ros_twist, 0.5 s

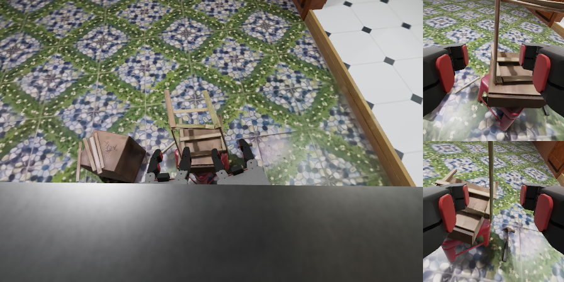R 499 -81 148, 87 17 -46, 28 -94 20, 106. L 472 167 155, 90 -1 -43, 2 -100 7, 106. Base. Camera 137 -2 983, 43 0 -90, 1 -100 1

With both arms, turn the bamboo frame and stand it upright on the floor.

right_twist: {linear: {x: 0.032, y: 0.025, z: -0.029}, angular: {x: 0.01, y: 0.01, z: 0.01}}
right_gripper: {position: 0.106}
left_twist: {linear: {x: 0.042, y: -0.004, z: -0.025}, angular: {x: -0.01, y: 0.00, z: 0.00}}
left_gripper: {position: 0.106}
cmd_vel: {linear: {x: 0.000, y: 0.000}, angular: {z: 0.000}}
